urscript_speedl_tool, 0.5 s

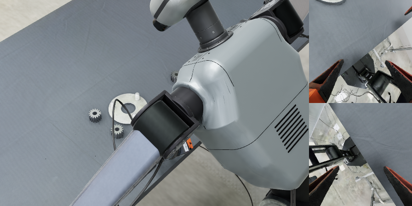R 256 1137 1015, -19 90 -38, -16 36 92, 93. L 63 1152 801, 23 81 54, 92 -36 16, 94. Camera 1218, 0 76 65, 100 0 0

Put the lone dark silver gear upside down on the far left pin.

speedl(in_tool([0.068, 0.065, -0.021, -0.19, 0.00, -0.23]), a=5) # right
rq_move(1) # right
speedl(in_tool([0.084, -0.056, -0.025, 0.10, -0.07, 0.28]), a=5) # left
rq_move(0) # left
